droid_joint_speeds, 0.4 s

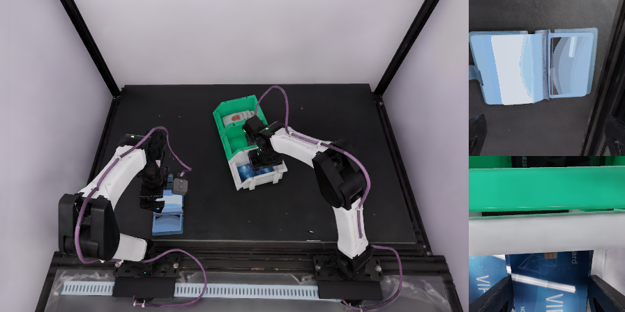R joints 37 118 86 -48 5 20, 347 -63 46, 18 2 -98, 28 -96 4, 53. L joints -8 81 57 -75 1 78, 188 273 114, -15 0 -99, -99 -6 15, 86. Camera -170 11 970, 51 3 -86, 2 -100 -2

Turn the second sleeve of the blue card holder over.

[0.00, -0.03, 0.07, -0.10, 0.00, 0.00, 0.41, 0.00, 0.00, 0.00, 0.00, 0.00, 0.00, 0.00]
